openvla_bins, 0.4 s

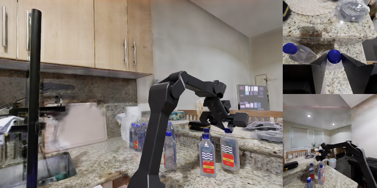R 396 161 629, 58 73 36, 59 -7 -80, 27. Camera 344, -4 -100 5

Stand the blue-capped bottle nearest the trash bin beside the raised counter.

129 148 151 128 127 129 54
